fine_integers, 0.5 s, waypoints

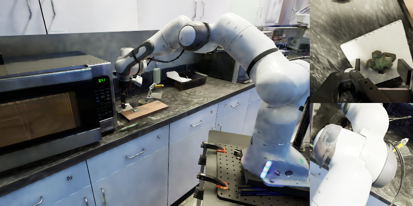R 718 -317 29, 13 5 -99, -33 94 0, 61. Camera 232 610 496, 26 -87 -41, -96 -28 -1
71806,-31730,2894,-5032,29629,368,6129

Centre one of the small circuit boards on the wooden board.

71851,-31688,2901,-4911,29646,375,676
